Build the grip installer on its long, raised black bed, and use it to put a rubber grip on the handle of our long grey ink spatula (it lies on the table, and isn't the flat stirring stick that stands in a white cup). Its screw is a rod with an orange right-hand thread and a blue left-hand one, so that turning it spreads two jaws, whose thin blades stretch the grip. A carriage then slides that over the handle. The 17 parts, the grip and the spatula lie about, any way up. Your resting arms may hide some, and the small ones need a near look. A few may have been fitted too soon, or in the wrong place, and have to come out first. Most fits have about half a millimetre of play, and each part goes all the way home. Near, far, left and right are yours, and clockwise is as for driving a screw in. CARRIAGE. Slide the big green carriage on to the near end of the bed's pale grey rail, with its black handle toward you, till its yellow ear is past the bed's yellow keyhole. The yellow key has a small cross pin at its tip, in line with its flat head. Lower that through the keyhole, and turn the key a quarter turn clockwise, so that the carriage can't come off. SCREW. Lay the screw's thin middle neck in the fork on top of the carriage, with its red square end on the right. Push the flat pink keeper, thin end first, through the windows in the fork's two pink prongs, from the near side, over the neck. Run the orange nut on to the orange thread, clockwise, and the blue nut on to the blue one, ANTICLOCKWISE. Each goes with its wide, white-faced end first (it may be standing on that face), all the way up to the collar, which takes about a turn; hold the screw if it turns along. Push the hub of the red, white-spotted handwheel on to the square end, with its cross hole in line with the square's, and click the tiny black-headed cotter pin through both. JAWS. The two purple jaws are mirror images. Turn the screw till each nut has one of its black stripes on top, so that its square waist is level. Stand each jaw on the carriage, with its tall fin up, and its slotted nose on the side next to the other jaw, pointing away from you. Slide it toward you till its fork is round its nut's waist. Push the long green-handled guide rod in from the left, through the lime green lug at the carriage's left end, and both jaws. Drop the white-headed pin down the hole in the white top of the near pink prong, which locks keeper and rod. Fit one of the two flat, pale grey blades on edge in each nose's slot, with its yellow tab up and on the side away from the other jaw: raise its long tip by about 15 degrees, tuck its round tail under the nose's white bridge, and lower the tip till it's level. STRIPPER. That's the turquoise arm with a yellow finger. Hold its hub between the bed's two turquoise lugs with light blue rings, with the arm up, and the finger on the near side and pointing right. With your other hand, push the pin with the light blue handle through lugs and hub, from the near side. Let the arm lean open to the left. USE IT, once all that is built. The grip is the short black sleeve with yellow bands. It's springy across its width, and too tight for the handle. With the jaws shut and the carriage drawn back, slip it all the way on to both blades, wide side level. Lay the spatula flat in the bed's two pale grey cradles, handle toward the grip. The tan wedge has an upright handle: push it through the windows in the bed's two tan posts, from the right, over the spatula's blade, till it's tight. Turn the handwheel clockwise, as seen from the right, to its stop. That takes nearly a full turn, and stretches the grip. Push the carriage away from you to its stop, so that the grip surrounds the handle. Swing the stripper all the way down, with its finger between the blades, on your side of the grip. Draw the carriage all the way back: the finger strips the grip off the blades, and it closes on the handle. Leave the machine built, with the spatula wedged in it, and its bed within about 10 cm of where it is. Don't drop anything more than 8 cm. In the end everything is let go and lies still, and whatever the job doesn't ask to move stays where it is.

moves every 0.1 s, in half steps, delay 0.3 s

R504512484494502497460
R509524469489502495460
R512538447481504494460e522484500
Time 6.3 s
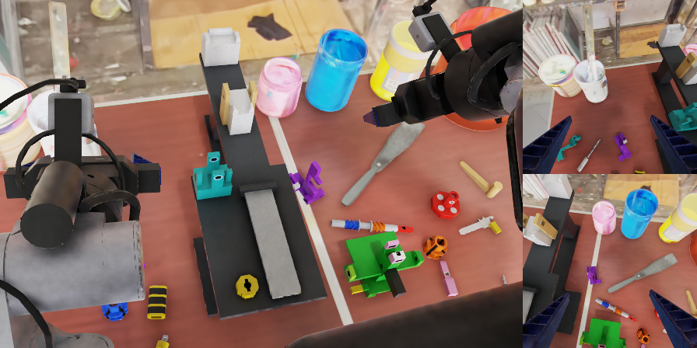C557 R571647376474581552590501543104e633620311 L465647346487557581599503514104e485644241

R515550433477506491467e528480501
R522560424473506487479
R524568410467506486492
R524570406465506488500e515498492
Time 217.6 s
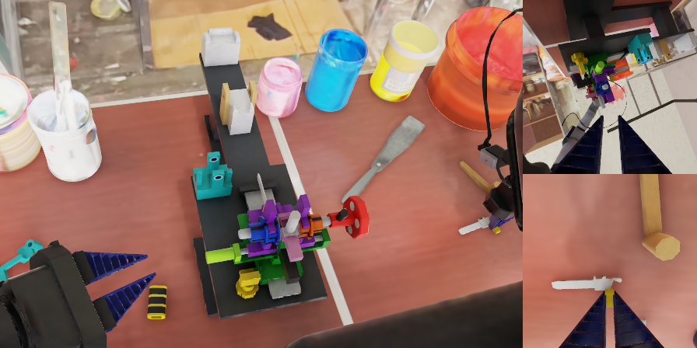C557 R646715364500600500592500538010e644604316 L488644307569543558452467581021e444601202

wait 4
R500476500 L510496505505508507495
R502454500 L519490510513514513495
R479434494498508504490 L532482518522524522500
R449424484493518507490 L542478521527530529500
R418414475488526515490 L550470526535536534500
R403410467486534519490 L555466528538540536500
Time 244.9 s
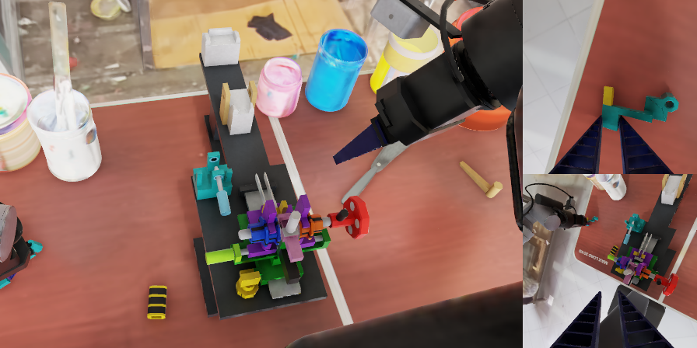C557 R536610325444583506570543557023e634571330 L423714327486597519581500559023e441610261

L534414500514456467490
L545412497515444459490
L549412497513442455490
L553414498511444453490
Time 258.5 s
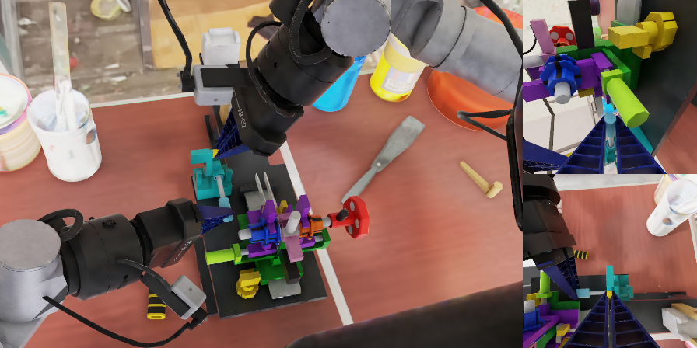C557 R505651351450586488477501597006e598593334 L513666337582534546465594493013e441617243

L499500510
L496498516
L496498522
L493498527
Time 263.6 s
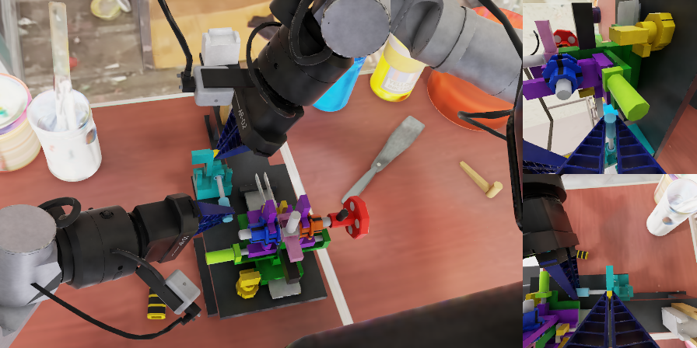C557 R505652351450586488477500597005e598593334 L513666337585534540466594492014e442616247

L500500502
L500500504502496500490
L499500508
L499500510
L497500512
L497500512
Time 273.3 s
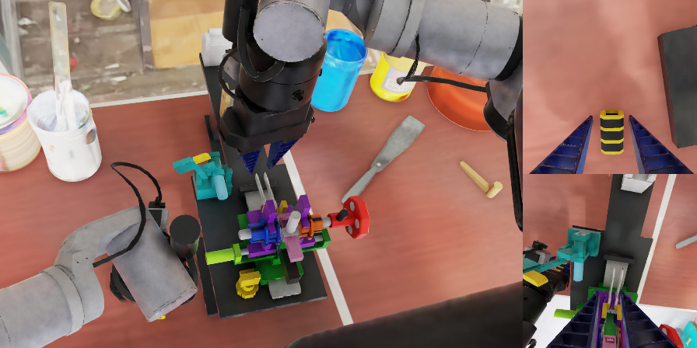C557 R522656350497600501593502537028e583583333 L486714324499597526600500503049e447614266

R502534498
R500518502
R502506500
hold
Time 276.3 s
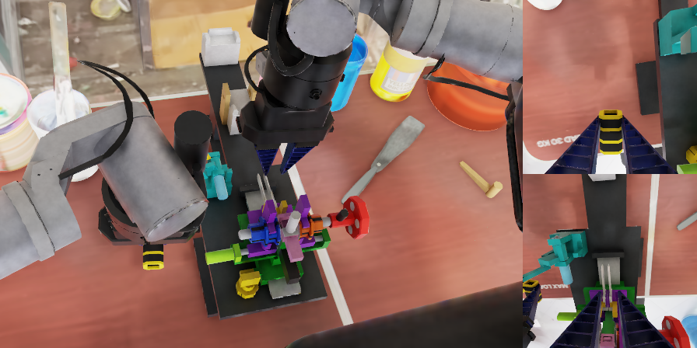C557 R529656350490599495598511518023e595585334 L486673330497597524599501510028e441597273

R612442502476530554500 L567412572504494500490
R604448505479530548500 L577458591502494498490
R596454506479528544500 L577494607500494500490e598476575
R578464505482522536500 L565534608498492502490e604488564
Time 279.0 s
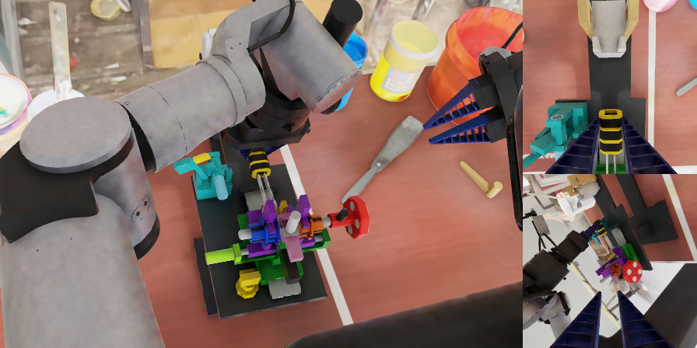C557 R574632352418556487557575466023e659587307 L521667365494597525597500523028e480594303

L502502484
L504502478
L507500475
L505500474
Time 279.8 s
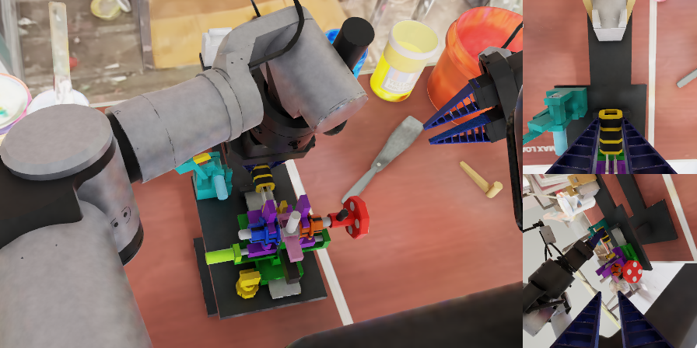C557 R574632352418556487557575466023e659587307 L522667358494597525597500523028e477595302

L501500488
L502500486
L501500488
L501502490
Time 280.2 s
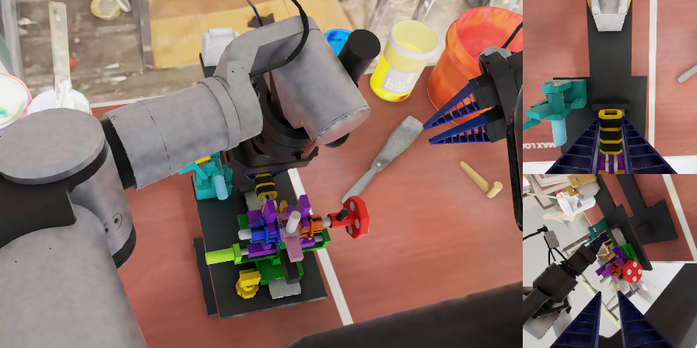C557 R574632352418556487557575466023e659587307 L523667355494597525597500523028e475596301

L501502492
L501500494
L499500494
hold
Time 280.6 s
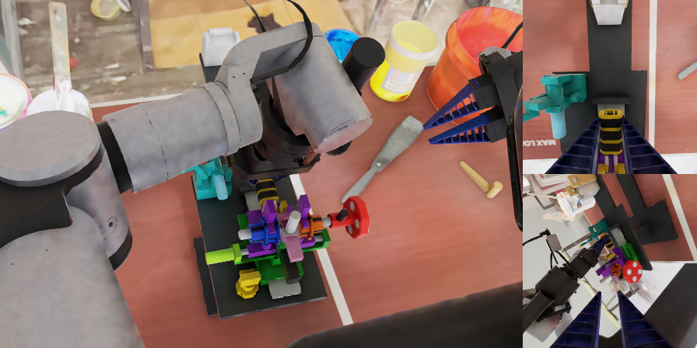C557 R574632352418556487557575466023e659587307 L524667353494597525597500523028e474596301

Le502490504
Le502490504
hold
hold
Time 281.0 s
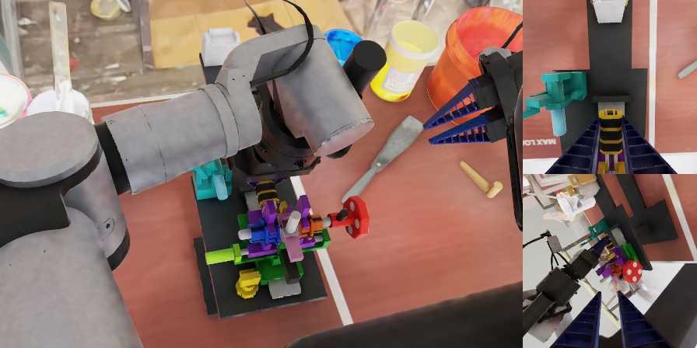C557 R574632352418556487557575466023e659587307 L524667352494597525597500523028e474596300

hold
R503522510503504490514 L502500500500500500514
R506544519506508481514 L500500500500500500510
R507570529510514467508 L500500500500500500507
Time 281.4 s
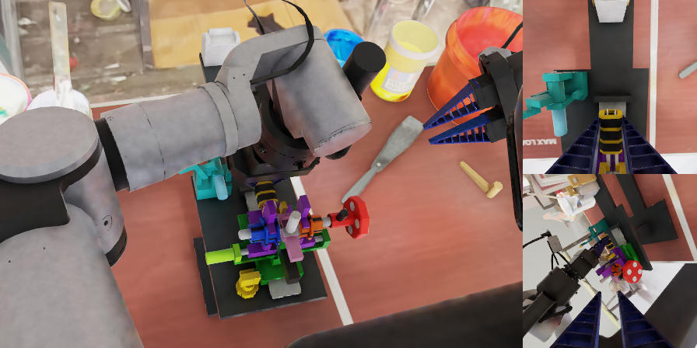C557 R574632352418556487557575466023e659587308 L523667352494597525597500523028e474595301

R508586539513520459500
R509604545517522452500 L500490500
R513618550518524446500 L500482498
R509620549518524446500 L501466492
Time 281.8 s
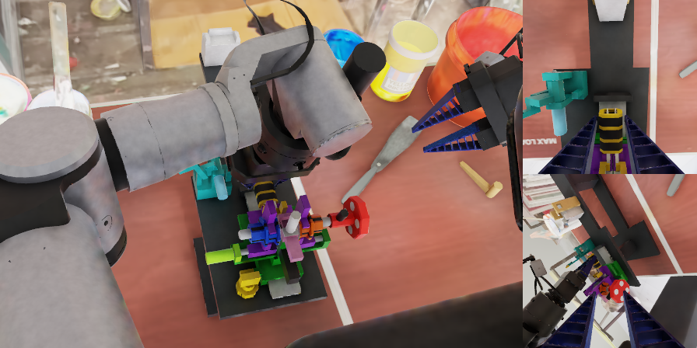C557 R576643358430571497567565464036e658586309 L523667352494597525597500523037e474595301

R507620549518524446500 L503452490
R506620551518524444500 L476444481500500482500
R509620549516524443500 L448444474500500464500
R509612547516522449500e383582538 L413444466502496446500
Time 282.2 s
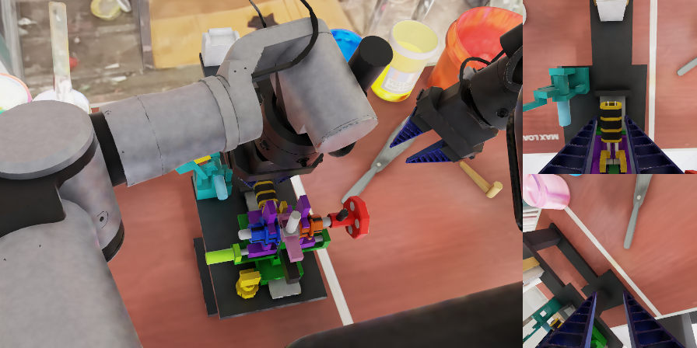C557 R580665368460590517579543457036e654587314 L524664350494597525597501523037e473593301

R511602543513522453500e375578524 L406440458501498434500
R514582536510520461500 L390440458501494434500
R513566530510516467500 L394440460501494434500
R514544524509512477500 L397448465501494440500
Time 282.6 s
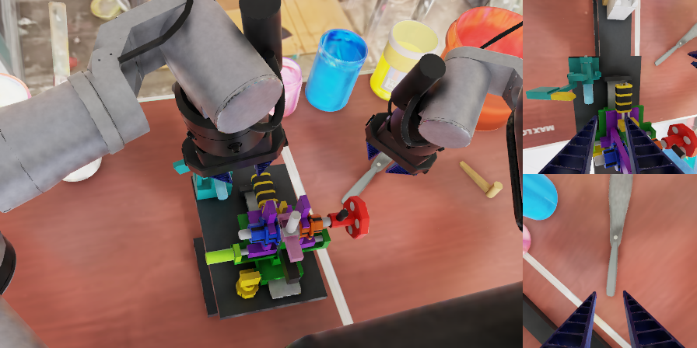C557 R582692380507594534582514444036e630603325 L512651343524594524593470522037e450591285

R509530513506508485500 L403454471500492446500
R507512511503504492500 L420464477499492456500
R502504504 L434472481498494464500
R502498504 L455480485499498474500
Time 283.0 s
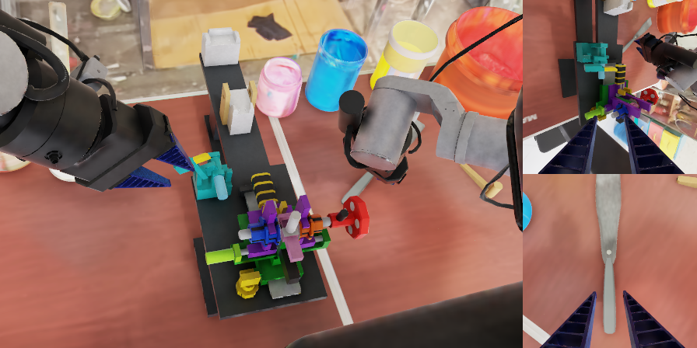C557 R583705385530588538577501437036e611611326 L493638335565572525569431522037e433591258

L469490493500496484500
L484494496499498492500
L494500499
hold
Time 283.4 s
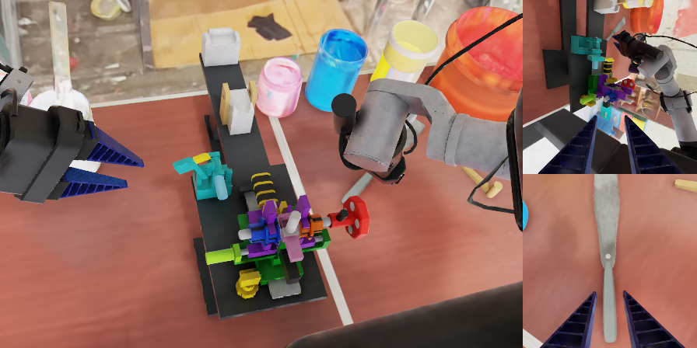C557 R584706386532587538577500436036e608612326 L482632331579556526551417524037e432593251

hold
hold
hold
R504512504
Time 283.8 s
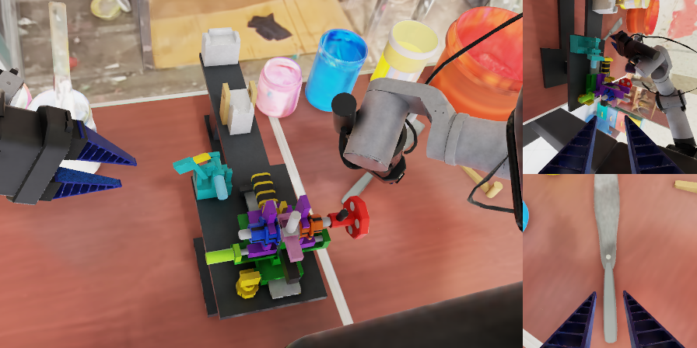C557 R584706386532587538577500436036e608612326 L480631330581553526547416525037e432594251

R509524511498500502500
R513530511
R515530512
R511526509
R511522507
R508514505
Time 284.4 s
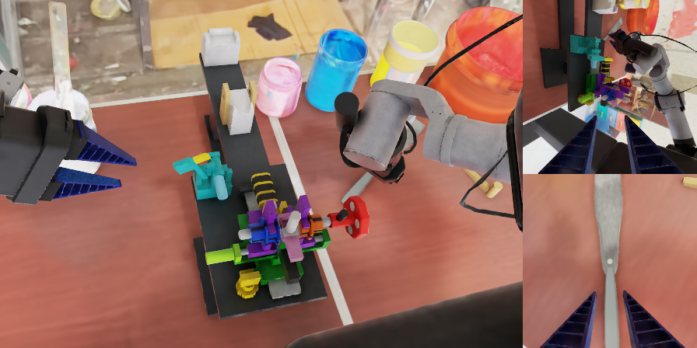C557 R585710389531587538577500436036e605613325 L480631330581553526547416525037e432594251

R506510503
R502506500
hold
hold
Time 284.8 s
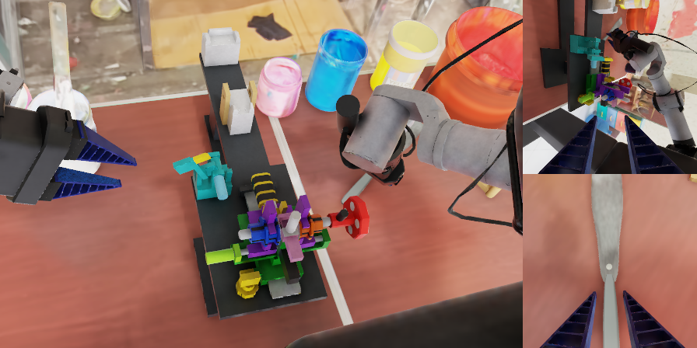C557 R587714390531587537577500436036e602615325 L480631330581553526547416525037e432594251

hold
R500500500500500500463
R500500500500500500463
R500500500500500500477
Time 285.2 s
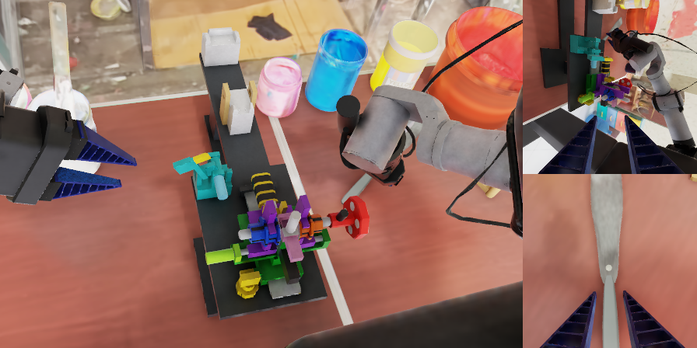C557 R587714390531587537577500436036e602615324 L480631330581553526547416525037e432594251

R500500500500500500486
R500500500500500500486
R500500500500500500486
hold
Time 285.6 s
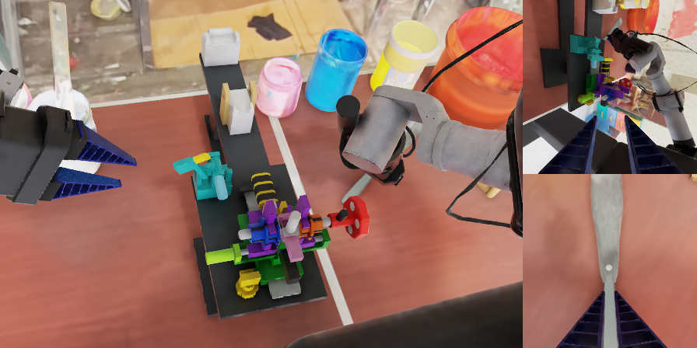C557 R587714390531587537577500436014e602615325 L480631330581553526547416525037e432594251

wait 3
R500478500
R500458500
R490430503500494500490
R476412499500486500490
R460392500502476502490
R452382497502470502490
R448376498502466502490
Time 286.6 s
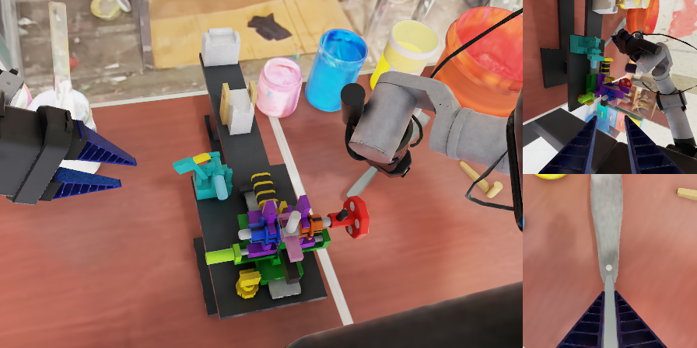C557 R586704390531587537578499438014e609610327 L480631330581553526547416525037e432594251

R448376496502466502490
R450376499502468500490e517456512
R450376499502468500490e509456511
R436386495502468502490
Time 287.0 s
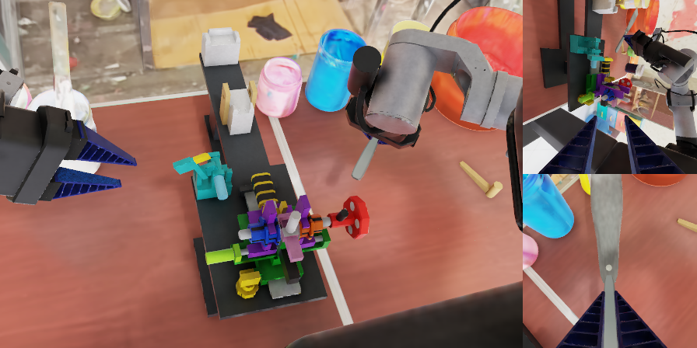C557 R579684389523588542588499453014e617601331 L480631330581553526547416525037e432594251

R428392494502468502490
R401430487502468502490
R381464487504470500490
R373496482500468500490
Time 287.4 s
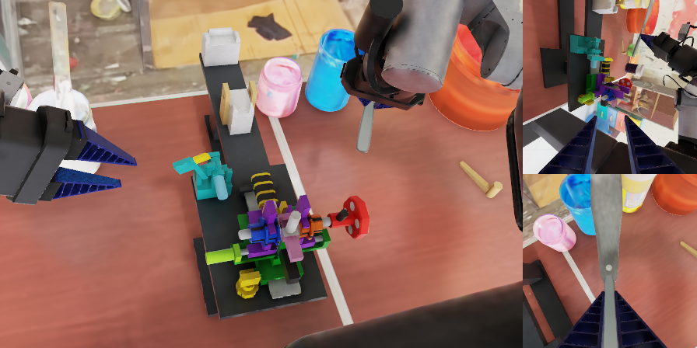C557 R568659388513587547597499475014e619591333 L480631330581553526547416525037e432594251

R379506487502470500490
R393520486502474500490
R403530487500474498490
R424530492500480498490
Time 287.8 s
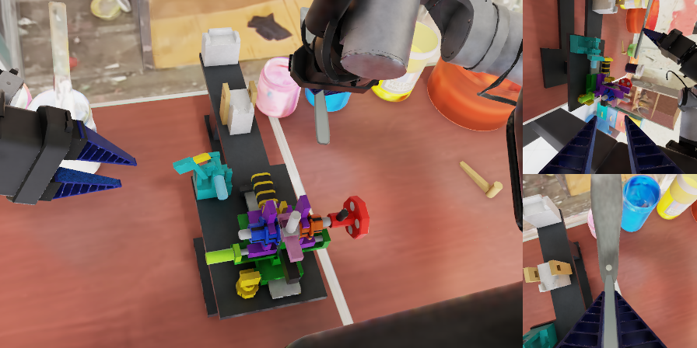C557 R541651384499587549600500502014e604588336 L480631330581553526547416525037e432594251

R438524493502484500490
R462516498502490500490
R474510499500494500490
R488504503
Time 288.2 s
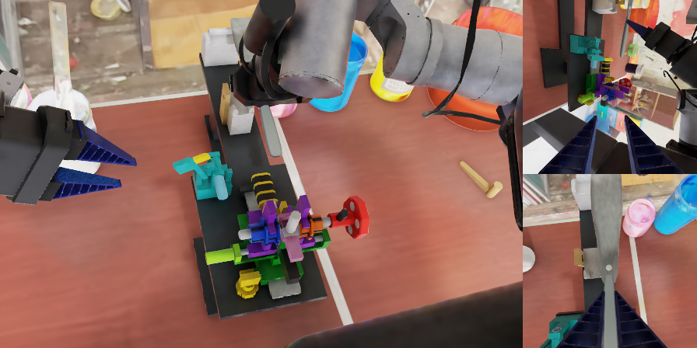C557 R522657381491587548598500519014e590591334 L480631330581553526547416525037e432594251

R496500502
hold
hold
hold
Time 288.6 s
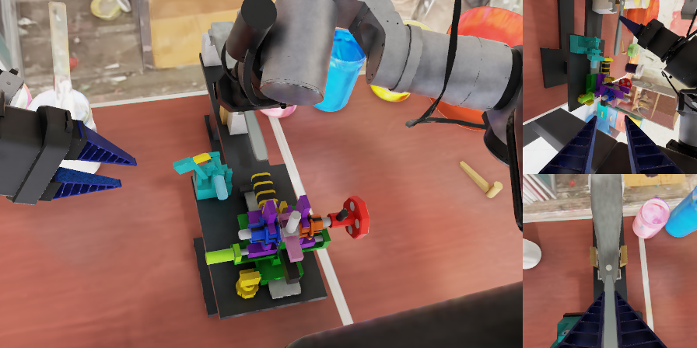C557 R517659380489587548597500523014e586591333 L480631330581553526547416525037e432594251

hold
R500504502
R500508502
R500512500
R502514500
R502510500502500500490
R500510500
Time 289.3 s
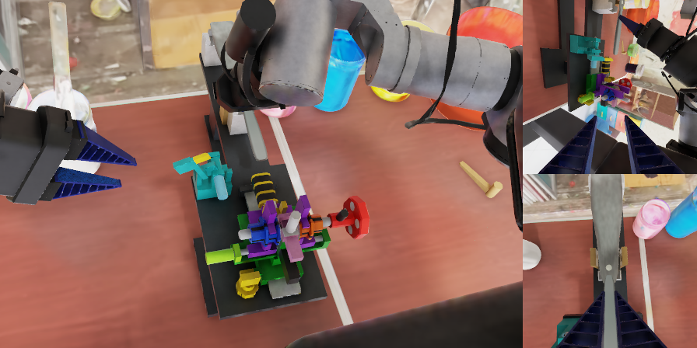C557 R517659381489587548597500523014e586592333 L480631330581553526547416525037e432594251

R498510498
R500510498
R500510500
R500508500
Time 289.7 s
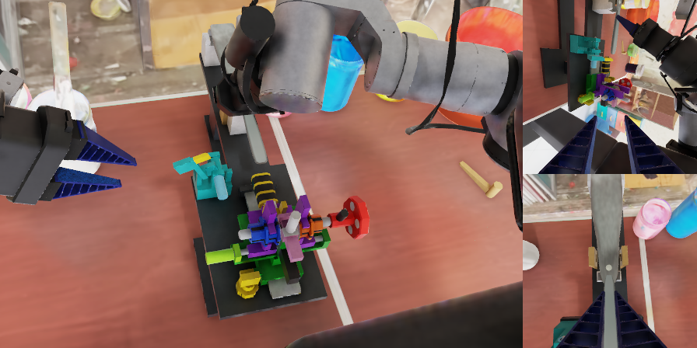C557 R517661381489586549597500523014e586593333 L480631330581553526547416525037e432594251

R502508500
R502510500
R500512500
R500510498
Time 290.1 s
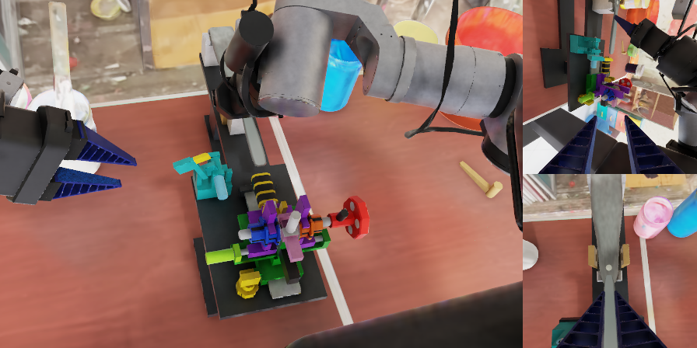C557 R517663381488586549597500523014e586593332 L480631330581553526547416525037e432594251

R500508498
R500508500
R500508500
R502510500
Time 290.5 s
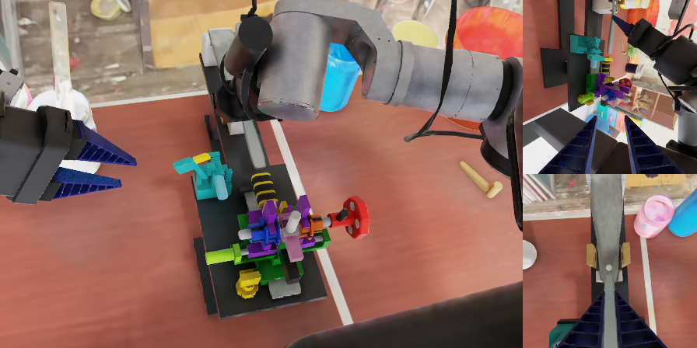C557 R517664381488586549597500523014e586594332 L480631330581553526547416525037e432594251

R502510500
R502506500
hold
hold
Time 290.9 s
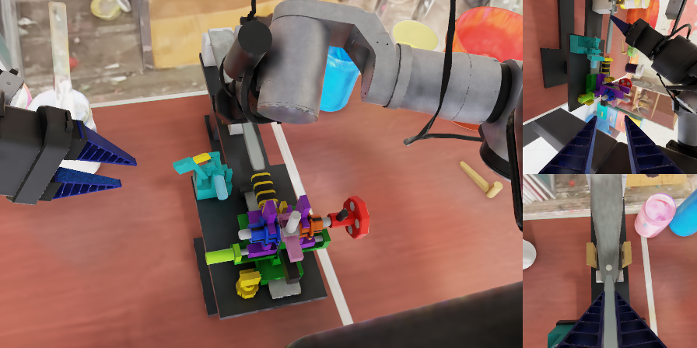C557 R517666381488586549597500523014e586595332 L480631330581553526547416525037e432594251

hold
R502502500500500500514
R500502500500500500510
R500502498500500500507
hold
R501492494
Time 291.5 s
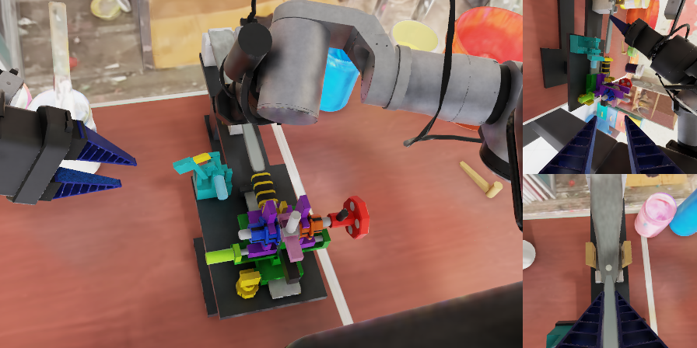C557 R517666381488586549597500523020e586595332 L480631330581553526547416525037e432594251

R501484490
R504470482
R503456476
R534474482500502500500
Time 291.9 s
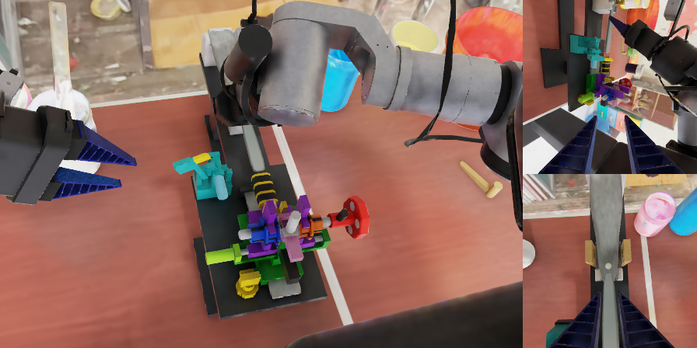C557 R518666380489586549597500523024e587595332 L480631330581553526547416525037e432594251

R568500489500506500500
R603526495498510500500
R615536498500510500500
R623542499500510500500
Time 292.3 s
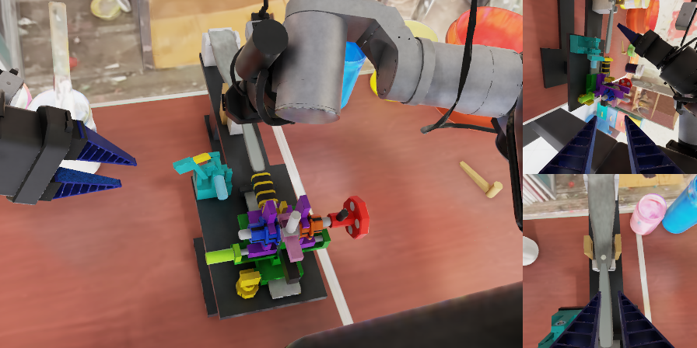C557 R520660377488586549597500523024e591593333 L480631330581553526547416525037e432594251

R619544497498510500500e603526477
R621542499498512500500e600524471
R621542497498512500500
R621540499500512500500
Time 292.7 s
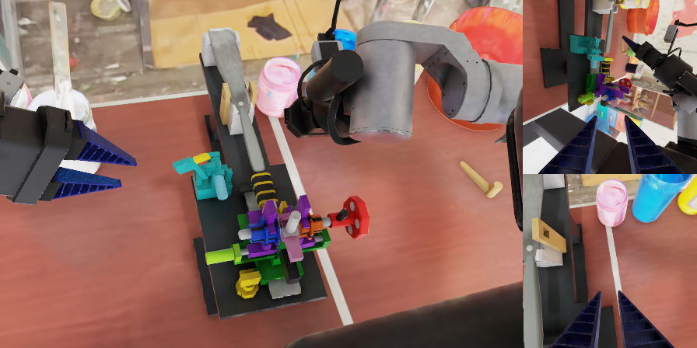C557 R547668377493586550599500513024e614596333 L480631330581553526547416525037e432594251

R621540499500512500500
R621540499500512500500
R623542499500512500500
R623542499500512500500
